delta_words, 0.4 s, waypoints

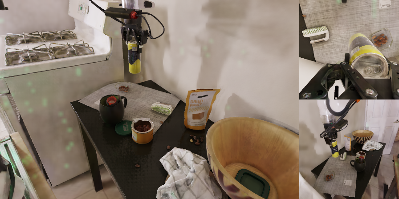R -60 242 798, 3 100 0, -78 3 63, 58. Camera 508, 2 54 84, 100 -4 0

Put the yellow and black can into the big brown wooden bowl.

R right 57 up 58 near 72 ccw 1 tipleft 2 close 40
